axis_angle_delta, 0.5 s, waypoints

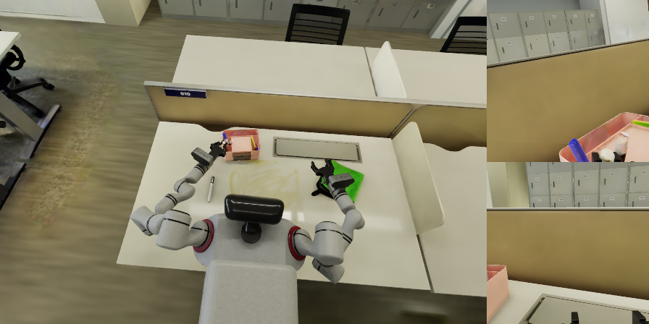R 429 -316 160, 92 29 -27, 30 -95 0, 63. L 520 160 126, 89 -43 -17, -46 -87 -19, 15. Camera -191 26 1203, 49 2 -87, 8 -100 2

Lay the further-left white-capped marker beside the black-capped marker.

left position: -1.6 0.1 3.7; gripper: 0.0
